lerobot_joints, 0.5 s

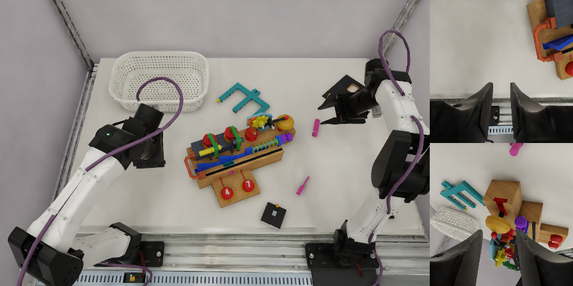R joints -10 104 90 -62 -20 73, 390 -280 152, 27 29 -92, -94 -12 -32, 44. L joints -27 63 66 -66 -10 -27, 208 217 186, 47 -6 -88, 4 -100 8, 23. Camera -182 46 958, 50 1 -86, 1 -100 -1
{"right_j1.pos": -10.2, "right_j2.pos": 103.8, "right_j3.pos": 90.3, "right_j4.pos": -62.3, "right_j5.pos": -19.8, "right_j6.pos": 73.2, "right_grip.pos": 49, "left_j1.pos": -26.5, "left_j2.pos": 63.1, "left_j3.pos": 66.1, "left_j4.pos": -65.9, "left_j5.pos": -9.7, "left_j6.pos": -27.3, "left_grip.pos": 25}

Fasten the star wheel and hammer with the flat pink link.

{"right_j1.pos": -12.4, "right_j2.pos": 117.0, "right_j3.pos": 93.0, "right_j4.pos": -63.3, "right_j5.pos": -16.1, "right_j6.pos": 95.8, "right_grip.pos": 50, "left_j1.pos": 0.7, "left_j2.pos": 44.9, "left_j3.pos": 58.7, "left_j4.pos": -56.0, "left_j5.pos": 27.4, "left_j6.pos": 18.8, "left_grip.pos": 26}
